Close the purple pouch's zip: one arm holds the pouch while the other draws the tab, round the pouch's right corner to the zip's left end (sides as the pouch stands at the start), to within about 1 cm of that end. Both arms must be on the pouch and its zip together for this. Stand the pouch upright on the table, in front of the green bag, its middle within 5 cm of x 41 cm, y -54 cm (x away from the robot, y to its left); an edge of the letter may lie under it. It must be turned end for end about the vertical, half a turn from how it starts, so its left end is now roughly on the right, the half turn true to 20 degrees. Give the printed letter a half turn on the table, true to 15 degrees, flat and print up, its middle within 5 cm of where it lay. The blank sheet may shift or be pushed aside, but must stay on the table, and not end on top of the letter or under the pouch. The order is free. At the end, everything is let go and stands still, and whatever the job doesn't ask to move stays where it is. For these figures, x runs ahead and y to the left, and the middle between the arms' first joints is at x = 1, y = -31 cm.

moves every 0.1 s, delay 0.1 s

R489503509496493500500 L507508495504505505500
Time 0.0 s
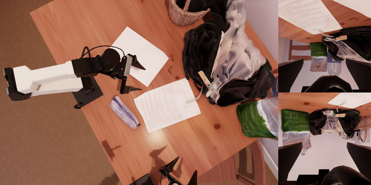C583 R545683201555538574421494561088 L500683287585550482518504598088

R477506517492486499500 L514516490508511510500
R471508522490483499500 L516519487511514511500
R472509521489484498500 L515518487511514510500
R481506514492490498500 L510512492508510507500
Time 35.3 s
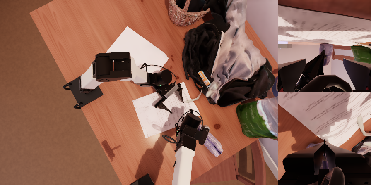C583 R559721241534590525526465590002 L544718257563532429574503567077

R498498500502514518500
R499498500502513518500
R499497500501513519500
R499497500501513518500
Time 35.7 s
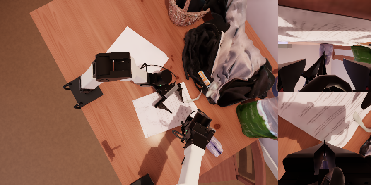C583 R559719242515596525549471582002 L544718257563532429574503567077

R498497500502514518500
R499498500502514519500 L510503491
R500497501502513519500 L520506482
R500497500501513518500 L526507475500501499500
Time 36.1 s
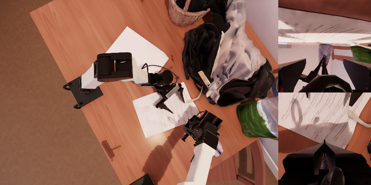C583 R559718243499596527565480573002 L547719256563532429574503567077

R499497500501513518500 L527507473
R498499499500509512500 L517505484
R499499499500509513500 L517504483500501500500
R500498500501510515500 L522504478
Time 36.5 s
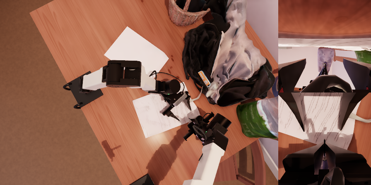C583 R559717243486594530577491563002 L555722248562532428575502566077

R500499499501508512500 L516504483
R498500499499504506500 L512505481500502501500
R498500500 L515504481
L516504483
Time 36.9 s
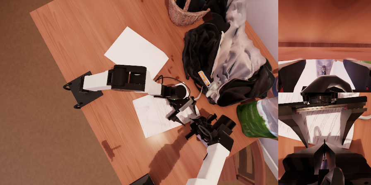C583 R560716243479592533582498557002 L562723241561531427576501565077

R498501499 L511504483499501501500
R498501499 L509504487
L508503489
L506502490
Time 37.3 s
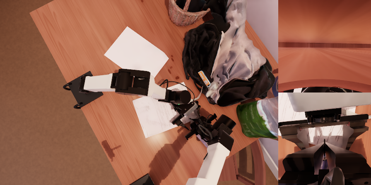C583 R560716243478592532582500557002 L567724236561531427577502564077

L504502493
L503503494500501500500
L504503494
L504502493
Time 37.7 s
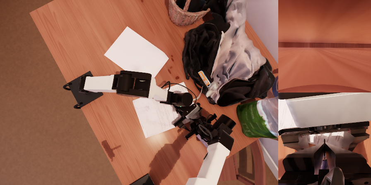C583 R559716243478592532582500557002 L569724233561530427577502564077

L504501492
L503502494
L501503497
L500502499
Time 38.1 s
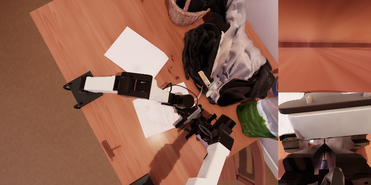C583 R559716243478592532582500557002 L570724231560530426577501564077

L499502499
L499501499
L500501499500501500494
L500501499500501500494
L499500499500501500488
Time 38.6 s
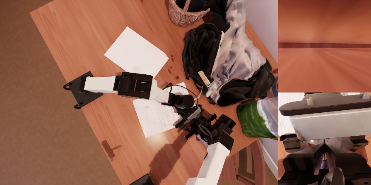C583 R559717243478592532582500557002 L570724231560530426577502564074

L499500499500501500488
L499500499500501500488
L500500500500500500488
L500500500500500500488
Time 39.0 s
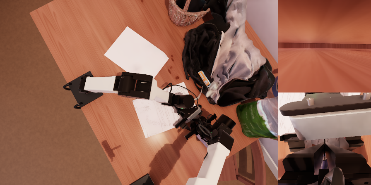C583 R559717243478592532582500557002 L570724231560530426577502563057

L500500500500500500488
L500500500500500500488
L500500500500500500488
L500500500500500500494
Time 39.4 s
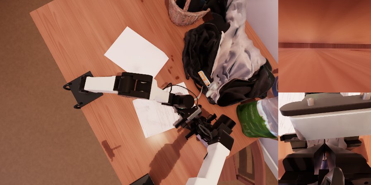C583 R559717243478592532583501556002 L570724231560530426577502563051

L500500499500500500494
L499500499500501500494
L499500499500501500504
hold
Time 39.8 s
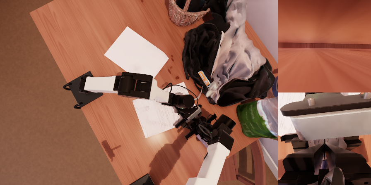C583 R559717243477592532583501556002 L570724231560530426577502564049

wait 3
R500496500
R500491499
R501486498
R501481497501498500500
R501479494502492500500 L500503502
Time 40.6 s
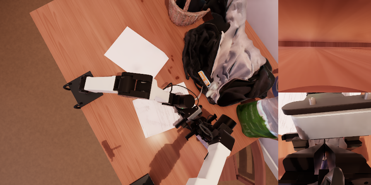C583 R559715242477592531582502557002 L570723231559529425578501562049

R501478491502487500500 L499505503
R502484488501483498500 L500503501
R502488487499480497500
R503492485499478497500
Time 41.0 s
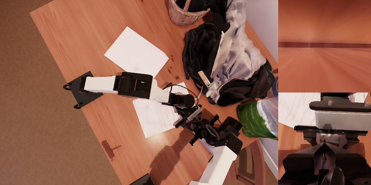C583 R559709239472592527572501570002 L570724231560530425578502563049

R505493483499477497500
R507495481499478498500
R509496480499478497500
R510497480499478497500
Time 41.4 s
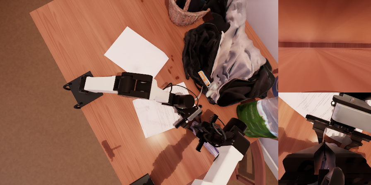C583 R560706234467592519550500587002 L570724231560530426578502563049

R511498479498478496500
R513499478497478495500
R514499477497477494500
R516500476497477493500
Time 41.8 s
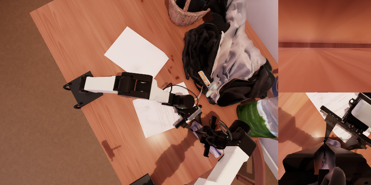C583 R562706229464593511524498597002 L570724231560530426577502563049

R517501475497478491500
R518502475497478491500
R520502475497478490500
R521502474497478491500
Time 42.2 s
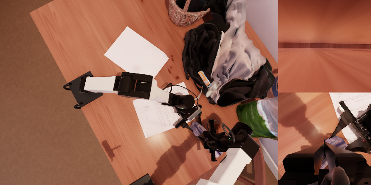C583 R565706223468595503497496600002 L570724231560530426577502563049

R522502473497477491500
R523502473497477492500
R524502473497477493500
R524502474497478493500
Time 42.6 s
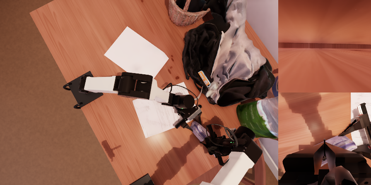C583 R568706217471596498465492593002 L570724231560530426577502563049

R527503470495478492500
R529503467494478491500
R532503464492478490500
R535503462491478489500
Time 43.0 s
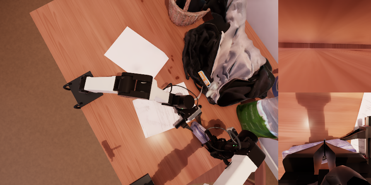C583 R570706214471596498445485582002 L570724231560530426577502563049

R538503460489477488500
R539503460488479487500
R539503461487482487500
R538503462487485486500
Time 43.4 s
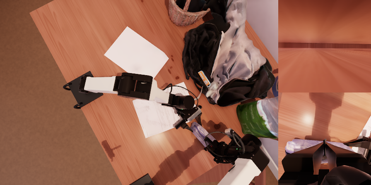C583 R573706210472596495425482564004 L570724230560530426577502563049

R535503466487491486504
R535504466486493486500
R535504466485492486500
R535504467485491486500
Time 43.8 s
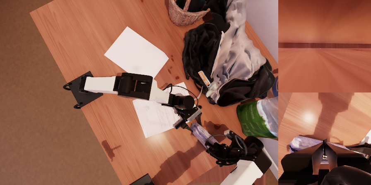C583 R575707208474596492418482553005 L570724230560530426578501563049

R535504466485491487500
R535504466485492487504
R534504467486495486500
R531503470486498486500
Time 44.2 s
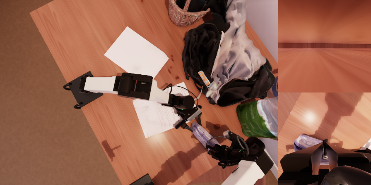C583 R577707206475596489412482544006 L570724230560530426578501563049

R529503472486500487500
R528503473486500487500
R528503473487500487500
R527503474487501487500
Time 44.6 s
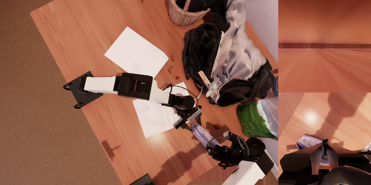C583 R578707205476596488411483543007 L570725230560530426578501563049

R527503474487501487500
R527503474487501488500
R527503474487501488500
R527503474487501487500
R527503474487501487504
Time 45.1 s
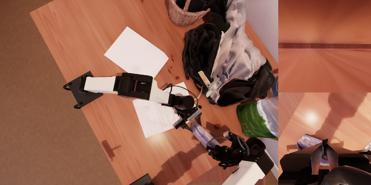C583 R578707205476596488411484543007 L570725230560531426578501563049

R527503474487501487500
R527503475487501488500
R526502475488501488500
R525502476488501488500
R525503476488501488500
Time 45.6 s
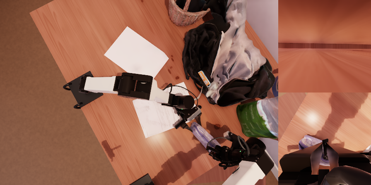C583 R579707204477597487411485543008 L570725230559530426578502563049

R523502478488501489500
R521502480489501490500
R520502480489500490500
R520501480490500490500
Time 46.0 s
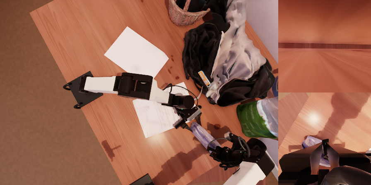C583 R580707203478597486411487544009 L570725230559531425578502563049

R520501481490500490500
R520502481490500490500
R520502481490500490504
R520501481490500490500
R519501481490500491500
R518501483490500491500
R516501485491500492500
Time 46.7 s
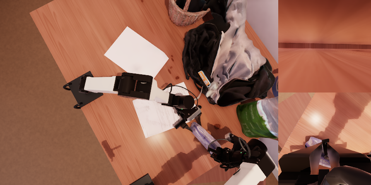C583 R582707201481597484411490544010 L570725230559530425578502563049

R512501489493500494500
R508500494496500496500
hold
R484499510505499507504 L505499502502497499500
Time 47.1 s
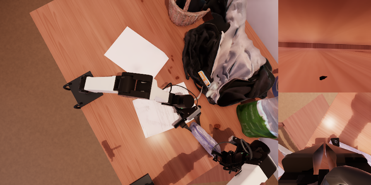C583 R590708195494596472411508545003 L569725230557530424579504561049

R481499511505499509500 L506499503502496499500
R486499509505499507504 L505499503501496499500
R492499505504500504500 L504499502
R500500500500500500500 L500500500500500500500
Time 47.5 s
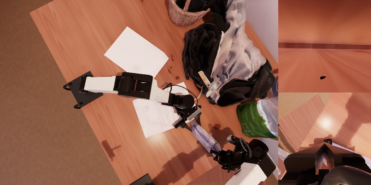C583 R587708197489596475411502545000 L569725231558531425578503562049

R500500500500500500500 L500500500500500500500
hold
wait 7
R500498500507499497538
R500496500514498495538
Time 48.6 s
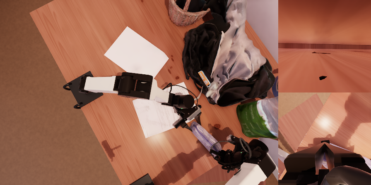C583 R586708197489596476411501545005 L570725231559531425578502563049

R502495501519497492526
R502497502520497492507
R502498502521496492500
R502498502521496491500
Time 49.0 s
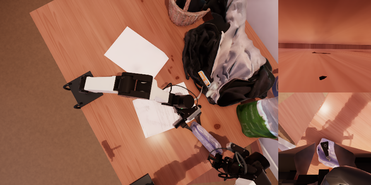C583 R585707195497600496410499543037 L570725231559531425578502563049

R502497502521496491500
R502497503521496491500
R503497503521496491500
R502497503521496491500
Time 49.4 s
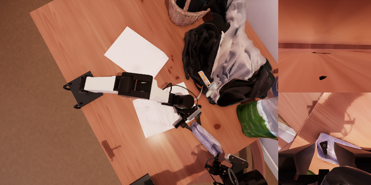C583 R584707194506598520408498539037 L570725231559531425578502563049

R503496503521496491500
R502495503521496491500
R502495503521495490500
R502495503521495490500
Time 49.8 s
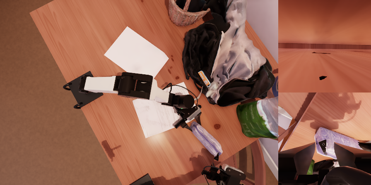C583 R583707193514589543407497536037 L570725231559531425578502563049

R503494503514496493500
R503494504507498495500
R502495504503499497500
R502496503502499498500
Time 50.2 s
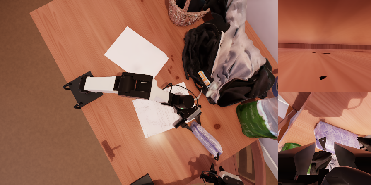C583 R583706193518582555406499533037 L570725231559531425578502563049

R502497503
R502497503
R502498503
R501498502
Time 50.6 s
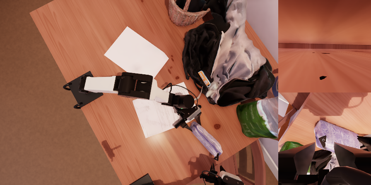C583 R583705193519581556405499533037 L570725231559531425578502563049

hold
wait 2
R501506504497502502500
R503511507494504503500
R504511504493504502500
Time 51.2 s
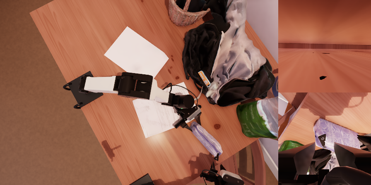C583 R584706195518581555405499532037 L570725231559531425578502563049

R504509502493505502500
R504509501493505502500
R503509501494504502500
R503509500494504502500
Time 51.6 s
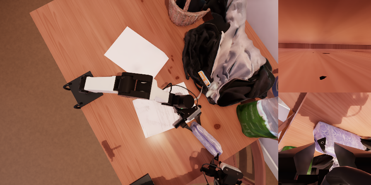C583 R584709197517586549407498536037 L570725231559531425578502563049

R503508500493505502500
R503509500492506502500
R502508499492505503500
R501506497494504502500
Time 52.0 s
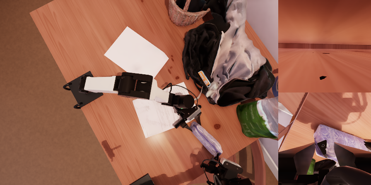C583 R585712199517589542408499539037 L570725231559531425578502563049

R500503496497503501500
R500502497
R500502497
R501501497
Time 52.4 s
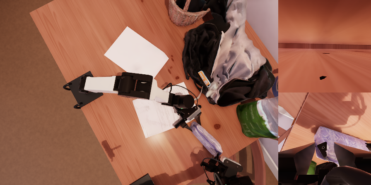C583 R585713198516591539409499541037 L570725231559531425578502563049

R501501498
hold
hold
hold
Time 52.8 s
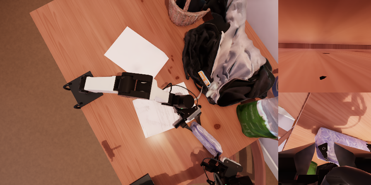C583 R585713198517591538409499542037 L570725231559531425578502563049

hold
R500500499500500500495
R499501498500500500495
R499501498500500500492
R500500499500499500492
R501499500500499499492
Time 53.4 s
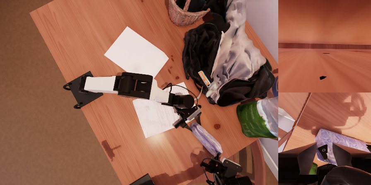C583 R585714197517591538410499543029 L570725231559531425578502563049

R500499501500499500492
R500500501500499500492
R500500501500499500492
R500500501500499500492
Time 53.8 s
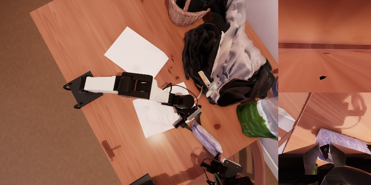C583 R585713197517591538409499542020 L570725231559531425578502563049

R499500500500500500495
R502500500500492500495
R506499499500484500506
R508501498502479500500
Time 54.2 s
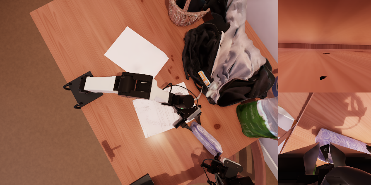C583 R586713197513591539406499534020 L570725231559531425578503563049

R508502496502478499500
R509504495503478498500
R510505494504479498500
R510507493506480499500
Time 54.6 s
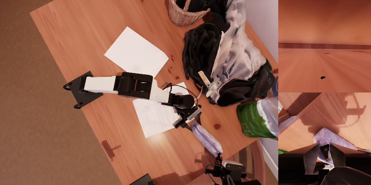C583 R589714197503589545401498510020 L570725231559531426578503563049

R510508493507480500500
R509510494507481500500
R508511495507482500500
R506513495508484501500
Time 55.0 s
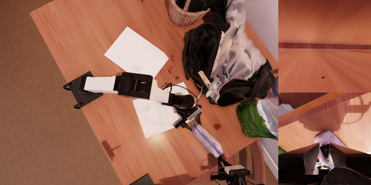C583 R593717195491585553401499486020 L570725231559531425578503563049

R504514497509485502500
R502514497508488503500
R500513497507490503500
R497510497504494503500
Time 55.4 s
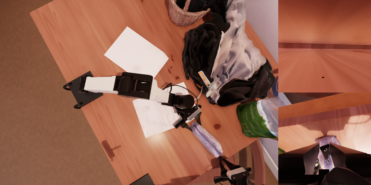C583 R596721195481578560405501469020 L570725231559531425578503563049

R496509497502496503500
R497509497500496503500
R497510498500496503500
R496511498501497503500
